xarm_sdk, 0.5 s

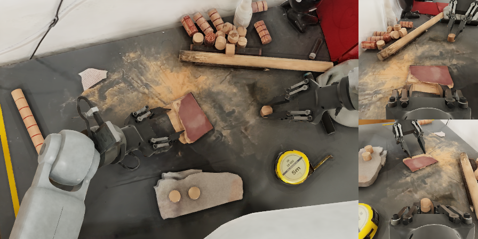R 361 -190 17, 6 76 -64, 100 -9 0, 23. L 361 13 12, 33 -69 -64, -90 -43 0, 55. Camera 111 31 1076, 23 -3 -97, -12 -99 0
right.set_servo_cartesian([361.1, -190.5, 17.5, -179.7, -50.1, 84.8])
right.set_gripper_position(219)
left.set_servo_cartesian([361.5, 12.7, 12.5, -179.8, -50.3, -64.7])
left.set_gripper_position(527)

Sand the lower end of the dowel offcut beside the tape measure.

right.set_servo_cartesian([361.1, -191.5, 20.1, -179.8, -50.3, 85.1])
right.set_gripper_position(95)
left.set_servo_cartesian([361.7, 12.8, 12.4, -179.7, -50.3, -64.7])
left.set_gripper_position(535)
